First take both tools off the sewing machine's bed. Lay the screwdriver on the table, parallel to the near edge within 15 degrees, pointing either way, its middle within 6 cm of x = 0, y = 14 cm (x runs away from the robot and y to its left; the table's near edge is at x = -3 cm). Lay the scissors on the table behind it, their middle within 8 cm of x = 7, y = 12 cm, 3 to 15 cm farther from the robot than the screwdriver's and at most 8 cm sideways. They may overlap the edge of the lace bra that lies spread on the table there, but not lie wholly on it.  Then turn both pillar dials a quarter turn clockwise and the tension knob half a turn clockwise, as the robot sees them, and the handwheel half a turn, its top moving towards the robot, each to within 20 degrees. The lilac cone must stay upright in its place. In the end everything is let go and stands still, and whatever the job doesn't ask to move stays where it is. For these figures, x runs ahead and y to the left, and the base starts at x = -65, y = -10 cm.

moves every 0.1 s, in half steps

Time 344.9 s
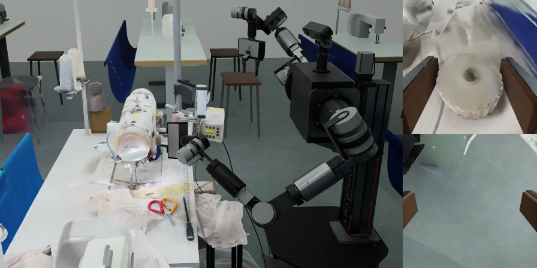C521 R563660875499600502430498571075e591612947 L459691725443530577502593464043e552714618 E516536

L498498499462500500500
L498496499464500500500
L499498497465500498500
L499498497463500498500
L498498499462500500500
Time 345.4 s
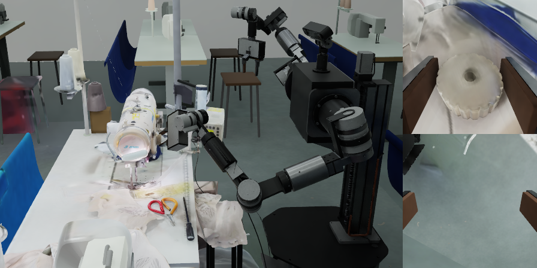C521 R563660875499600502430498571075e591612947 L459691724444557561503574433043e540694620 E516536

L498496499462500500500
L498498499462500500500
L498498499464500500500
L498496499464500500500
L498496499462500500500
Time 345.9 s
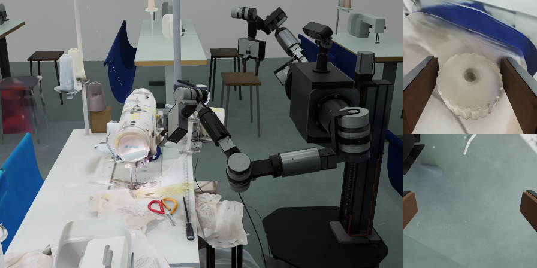C521 R563660875499600502430498571075e591612947 L459692724445576536504545411043e533675630 E516536

L498498499463500498500
L500496500463500498500
L500496500462500500500
L500496500464500500500e497452564
L499494502464502500500
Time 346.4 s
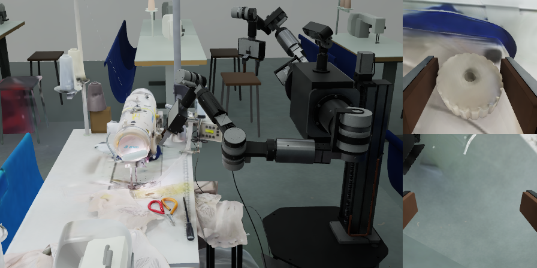C521 R563660875499600502430498571075e592612948 L459692723447585506505510401043e530660646 E516536

L497496501466500499500
L499498502468500500500
L499496502483500500517
L499496502496500501517
L500500500498500499506
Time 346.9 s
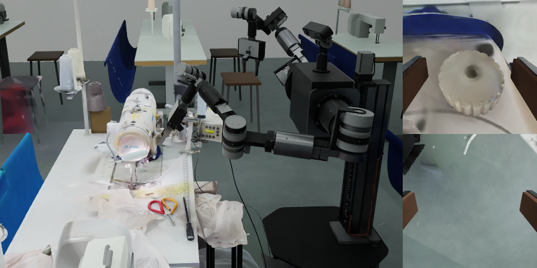C521 R563660875499600502430498571075e591612947 L459692723447585491505492400059e531653656 E516536

hold
hold
hold
L504494499506500500500
L507490498511500498500
L513486494526500498500
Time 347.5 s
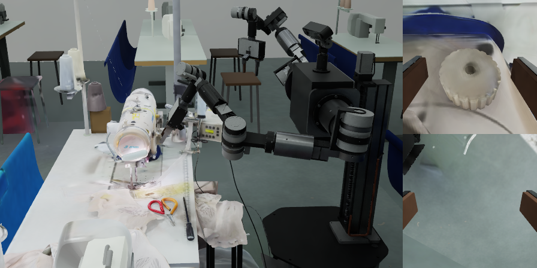C521 R563660875499600502430498571075e591612947 L461690723448585498505500400059e530655651 E516536

L518480491539500498500
L518478483551500498505
L519476481561500500505
L518480477563500500505
L516482478567500502500
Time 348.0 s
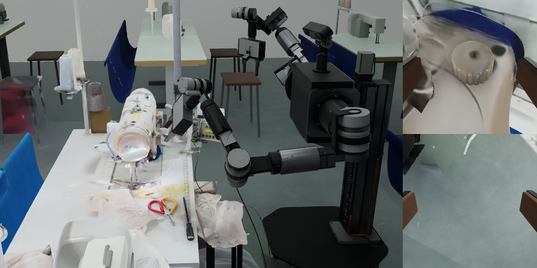C521 R563660875499600502430498571075e592612948 L466682719448573543503553415067e534675626 E516536

L514484490567498502500
L511486499566496504500
L507488515564494503500
L505490527565494501500
L506488532566494504500
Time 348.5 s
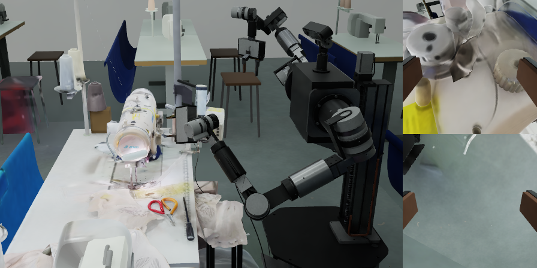C521 R563660875499600502430498571075e591612947 L468676723442529576501594465067e549709617 E516536

L505488534566494504500
L504494531556496502500
L503498528546496501500
L502498520532498500500
L502502513520500498500
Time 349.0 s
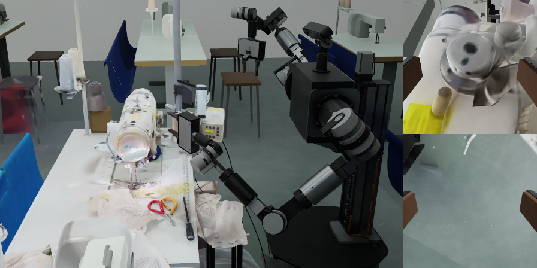C521 R563660875499600502430498571075e591612947 L468673730439492579499600509067e565730629 E516536

L501500504511500499500e518518523
Le508508513
hold
hold
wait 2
L496500505
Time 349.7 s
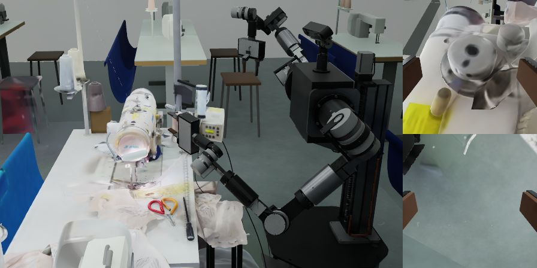C521 R563660875499600502430498571075e591612947 L468673730439490579499599512067e567732631 E516536

L495500509
L488498515
L482498521
L480496529498498499500
L475496536
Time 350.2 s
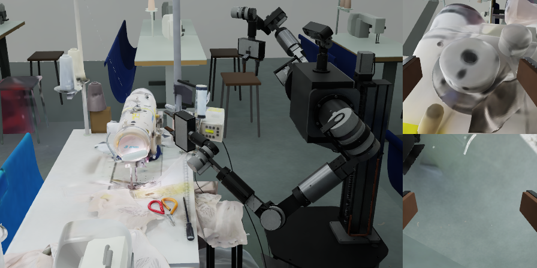C521 R563660875499600502430498571075e591612947 L464672736438491578500599512067e564730636 E516536

L479496531
L483496526
L487498519
L492498510
L496498505500500500479
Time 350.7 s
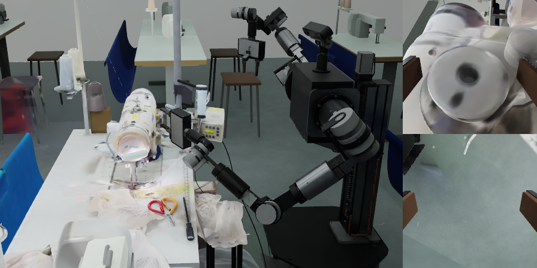C521 R563660875499600502430498571075e591612947 L460672741438491578500599512061e560727640 E516536

L499498502500500500479
L500500500500500500493
hold
hold
hold
L500500500500500500506
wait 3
L500502500487500500500
L500502500475500500500
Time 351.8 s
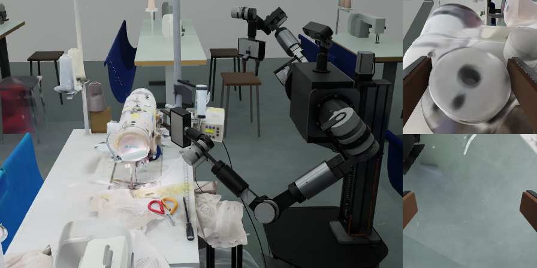C521 R563660875499600502430498571075e591612947 L460672741438496578500600505052e558725639 E516535

L498500499466500499500
L499500497463500498500
L499498497465500498500
L498498499464500500500
L498498499462500500500
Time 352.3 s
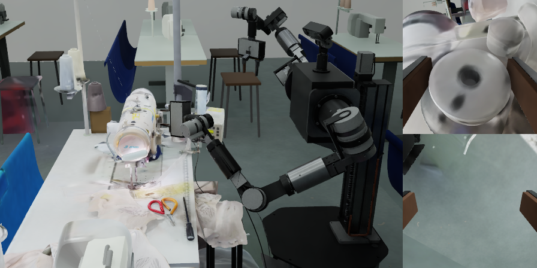C521 R563660875499600502430498571075e591612947 L460673741439525575502595470051e546709635 E516535

L501500498462500500500
L499498497462500500500
L499498497462500500500
L500498500462500500500e469428523
L500498500462500500500e471428528
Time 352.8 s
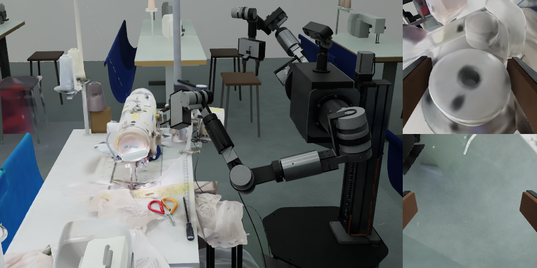C521 R563660875499600502430498571075e592612948 L460674741439551561503578437051e535689638 E516535

L498496499465500498500
L499496497465500498500
L501498498462500500500
L498496499462500500500
L498496499462500500500
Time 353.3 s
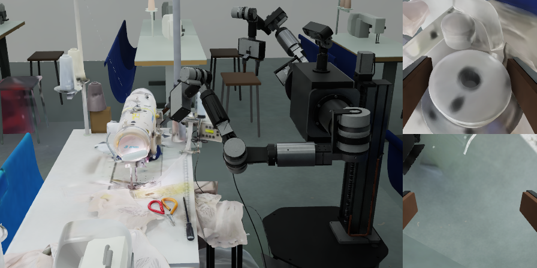C521 R563660875499600502430498572075e592612948 L460674740441571538504550414051e530668648 E516535

L500496500462500500500
L500496500465500499500
L500496500465500499500e504424546
L500496500466500499500e507428542
L499494497468500500500
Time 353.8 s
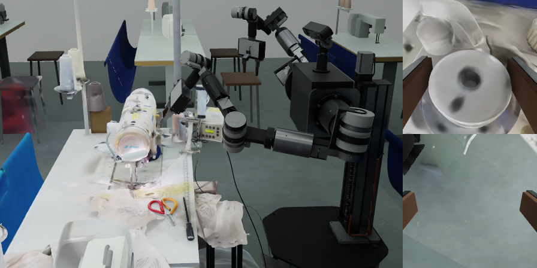C521 R563660875499600502430498571075e592612948 L460675739442581511505518402051e531650660 E516535

L500494500483500501516
L499496502496500501516
L500500500498500499505
hold
hold
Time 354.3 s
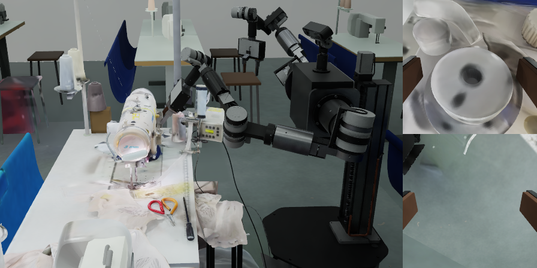C521 R563660875499600502430498572075e592612948 L460674739442581507505512401067e532647663 E516535

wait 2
L505494498502502501500
L510490495504502499500
L516482478504504501500
L523472463501506504500
L523464440494510511488e492484425
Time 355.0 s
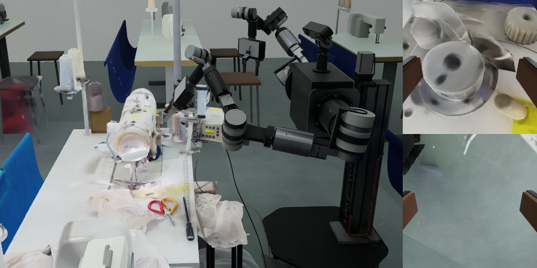C521 R563660875499600502430498572075e592612948 L465669733440579511500513401063e531648653 E516535

L521458420488514517488e494482407
L514462408485512525487
L512468403486510529490
L510482398489506532492
L505492392494500536494
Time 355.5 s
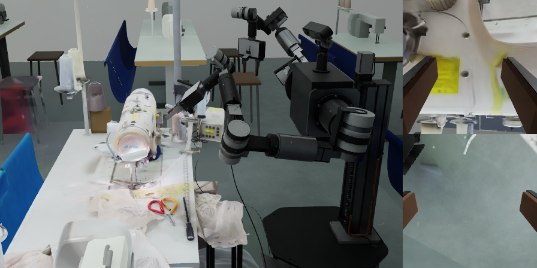C521 R563660875499600502430498571075e592612948 L469660707422562508489500401044e532649625 E516535

L503500393500496538495
L503504393504494539500
L503508391504492539495
L503508391504492539500e551564395
L503508404504494533500
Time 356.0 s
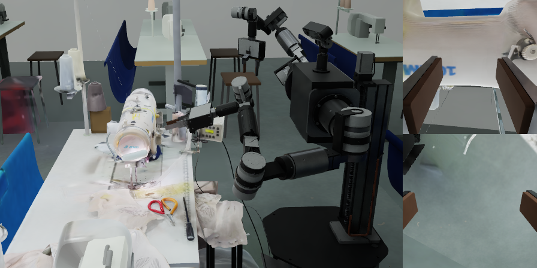C521 R563660875499600502430498571075e592612948 L469660678404527505495499400038e541663596 E516535

L503508417501494528500
L503506442502496520500
L502506465501498511500e525474458
L500504483e513462475
L499496491
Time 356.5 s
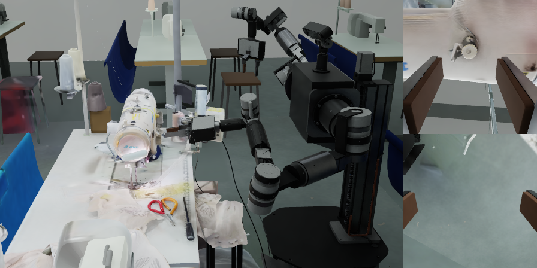C521 R563660875499600502430498571075e591612947 L470661667401514502498499400037e550665583 E516535

hold
hold
L496502501
L489502501
L478504501502500501495
L470504500502500501495e497480501
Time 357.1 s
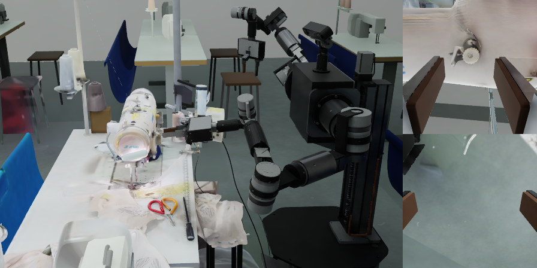C521 R563660875499600502430498571075e591612947 L466662667401513502498500400034e550664583 E516535

L468504500
L468504500
L479502499
L487502500
L494500500501498498477
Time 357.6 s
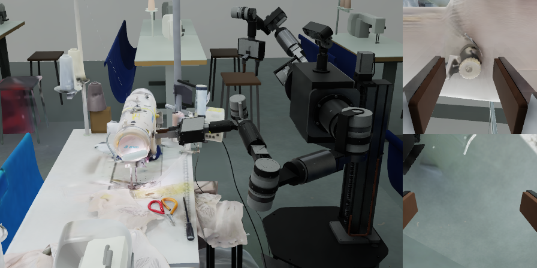C521 R563660875499600502430498571075e591612947 L461663667401514502498500400026e549661584 E516535

L498500499501498498477
L500500500500500500492
hold
L500500500500500500495
L500500500500500500495
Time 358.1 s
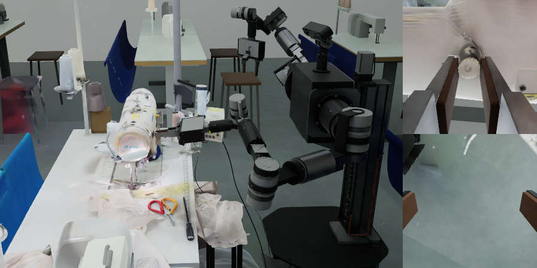C521 R563660874499600502430498571075e591612947 L461663667401514501499500400015e549660584 E516535

L500500500500500500505
hold
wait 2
L500500500485502501500
L500500500468504502500
L500498500451508500500
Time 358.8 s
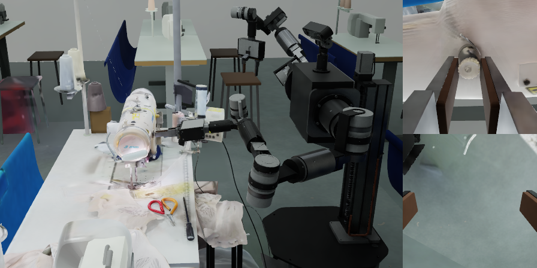C521 R563660874499600502430498571075e591612947 L461663667401514501496482402015e549657584 E516535

L500498500439510500500
L498498499436508501500
L500498500436510501500
L500496500438510502500
L499498497436508501500
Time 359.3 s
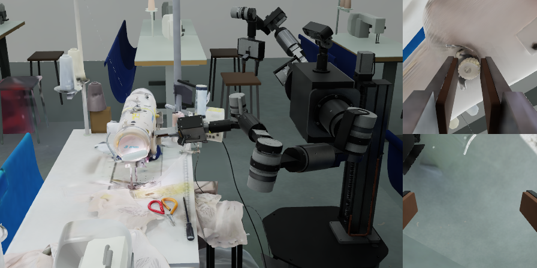C521 R563660874499600502430498571075e591612947 L461663667401514502488428432015e550642584 E516535

L501498498436508501500
L500496500436510501500
L500498500436510501500
L500498500437508504500
L500498500436510501500
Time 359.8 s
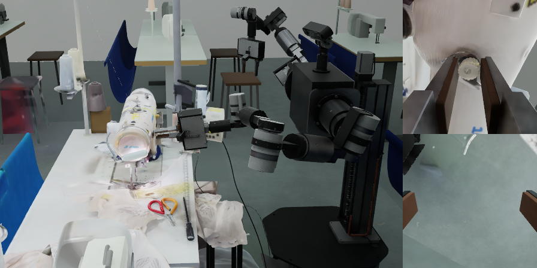C521 R563660874499600502430498571075e591612947 L461663667401514502486402489015e551628587 E516535

L500498500436510501500e506466508
L501498498436508501500e502472511
L500500500436508501500
L500498500436510501500
L500498500436510501500
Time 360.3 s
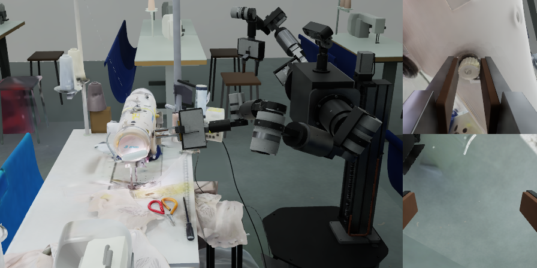C521 R563660874499600502430498571075e591612947 L461663667401514502489415551015e553616592 E516535

L501498498436508501500e504468518
L500500500436508501500e503474516
L500500500438510502500
L500498500436510501500
L501500498436508501500
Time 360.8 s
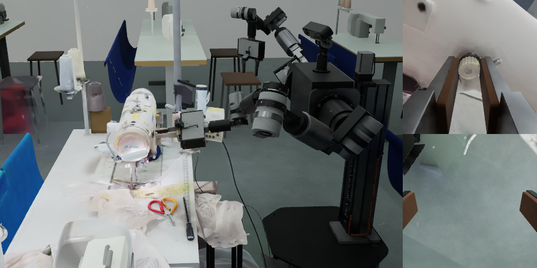C521 R563660874499600502430498571075e591612947 L461663667401514502497461592015e554606599 E516535

L501500498436508501500e506470525
L500498500445508500500e505480516
L500500500456506500500
L500498500474502502519
L500498500491500501519
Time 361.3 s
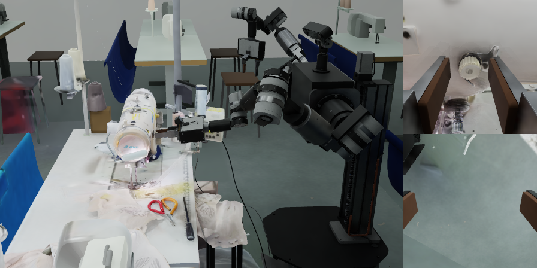C521 R563660875499600502430498571075e591612947 L461663667401514501501500600030e555599605 E516535

L500500500496502499506e498510489
Le498512487
hold
hold
hold
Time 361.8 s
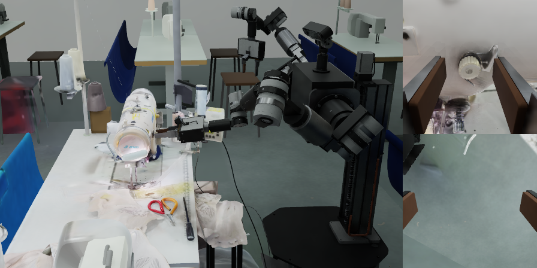C521 R563660875499600502430498571075e591612947 L461663667401515502502502600033e555600604 E516535

hold
hold
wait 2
R487498494496502499500 L506500500501500498500
R474496489492506499500 L513500500501502496500
R446494477485512499500 L534496499500506487507
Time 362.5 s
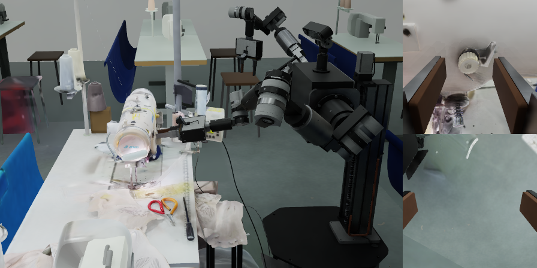C521 R558660872499600496433502574075e589612947 L463663668402519504504501600035e558599600 E516535

R423490465479516499500 L552494497499508478507
R404488459475518498500 L571484490498512470518e549562369
R390486452471522499500 L587490485499516460516e572536381
R388486451469524498500 L582488483500514464518
R387486453470522496500 L573482483496512467514
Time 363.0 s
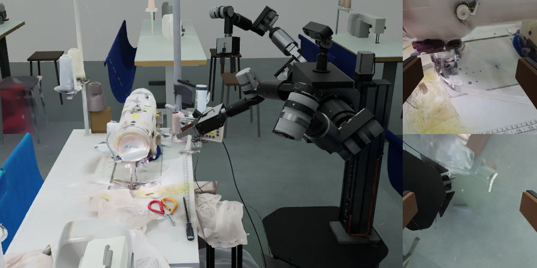C521 R530655860497595470449524582075e580613944 L484662665415550515518501598067e573602578 E516535

R388486451470522496500 L549486487497508478508
R388486451469522498500 L528488493499504489505e517514474
R388486451469524498500 L514496496500502494500e500524481
R387488448468524495500
R387492446465524496500
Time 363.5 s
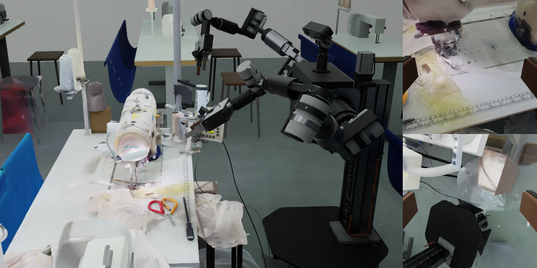C521 R497651845488581443468552580075e566617938 L490660663420557517521500598074e580602573 E516535

R390496445465526496500
R391502443463528496500
R392506439463528498500 Le489520494
R396508439465526496500 Le488524492
R399510436468524495500
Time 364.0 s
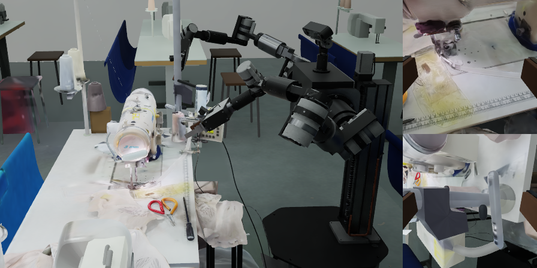C521 R466650828471557423489578562075e554626932 L490660663420557517521500598074e578605572 E516535

R409514433473518497500
R417514427480514497500
R427516424486510497500
R434518422490506499500 Le487524494
R443516432492504499500 Le486526493
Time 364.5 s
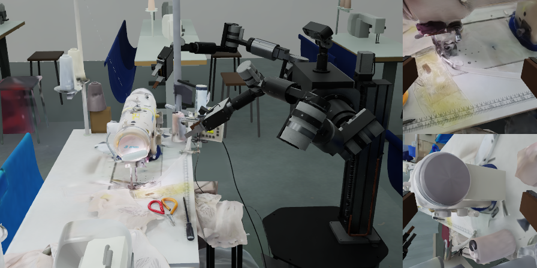C521 R444654808463545419496587549075e540633919 L490660663420557517521500598074e577607572 E516535

R451514439494504498500
R466510457
R480506472498502499500
R491504489
Le491518497
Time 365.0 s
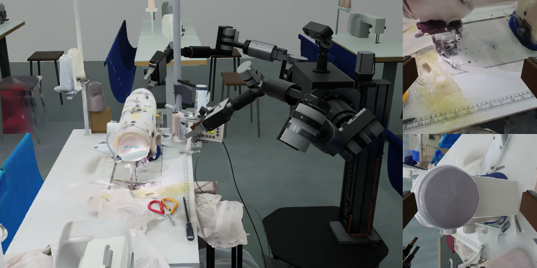C521 R437656800462543418498588547075e533635911 L490660663420557517520500598074e577608571 E516535

Le492516497
hold
hold
hold
hold
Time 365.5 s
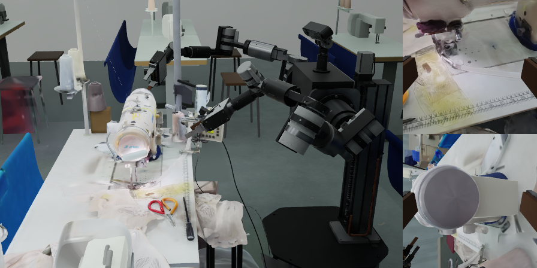C521 R437656800462543418498588547075e533635911 L490660663420557517520500598074e577609571 E516535

hold
hold
hold
R498500495500500500495
R495500490500500500495
R488502479500500500484
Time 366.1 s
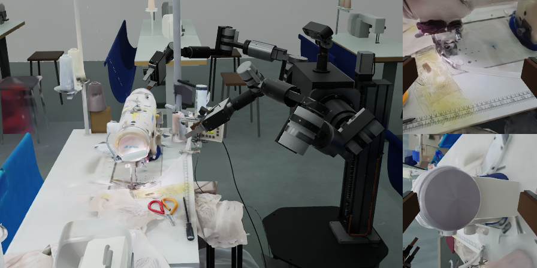C521 R436656798462543418498588547067e532635909 L490660663420557517520500598074e576610571 E516535

R482504473499500502485
R477506462499498502475
R473508455500498500478
R474508453500500500472
R474508453500500500478
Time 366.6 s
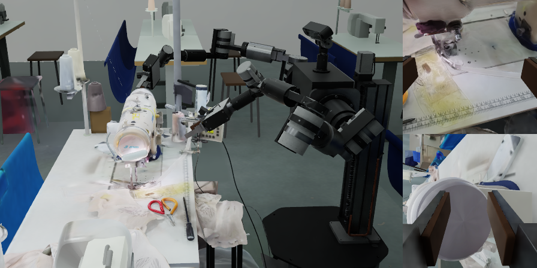C521 R429657788461542418497588547024e527637898 L490660663420557517520500598074e576610571 E516535

R478506454500500500481
R483506458500500500486
R489504464500498500489
R495502471500498500494
R498500482
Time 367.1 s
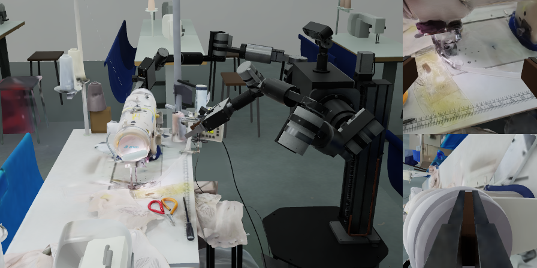C521 R426658778462542418497588547000e523638888 L490660663420557517520500598074e576610571 E516535

R499500489
R499500496
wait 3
R501500498
R501500496500502500500
hold
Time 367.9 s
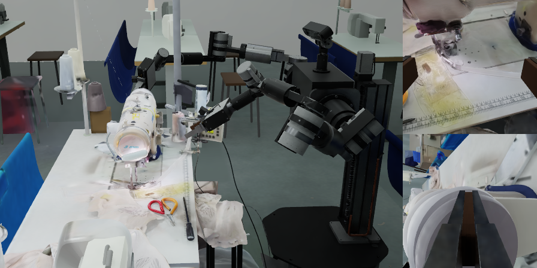C521 R426659777461542418497588547000e523638887 L490660663420557517520500598074e576610571 E516535

R501500496
R499500496
hold
R499500496
R499500496
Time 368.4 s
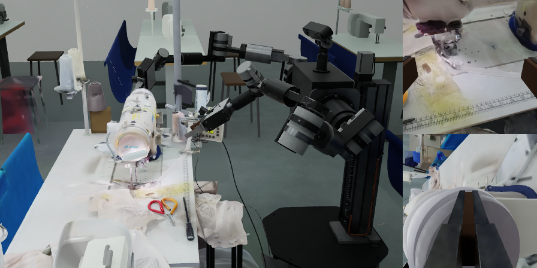C521 R426659776461542418497588547000e523638886 L490660663420557517521500598074e576610571 E516535

R500500500
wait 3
R499500496
R499500496
R501500496
hold
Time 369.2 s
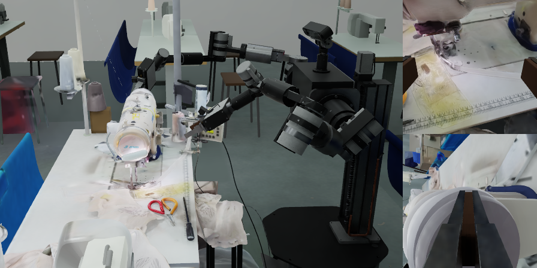C521 R426659776461542418498588547000e523638886 L490660664420557517521500598074e575610571 E516535

hold
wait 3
R499500496
R500500494
R500500494
R500500494
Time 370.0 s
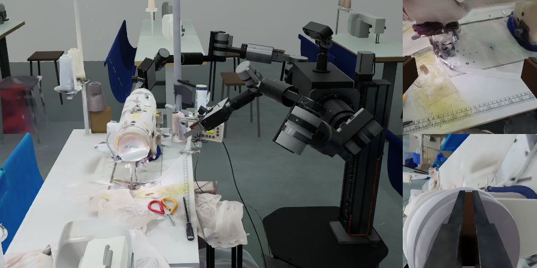C521 R426659776460542418498588547000e523638886 L490660664420557518521500598074e575610571 E516535

hold
hold
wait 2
R503498499
R505494497
R509490497
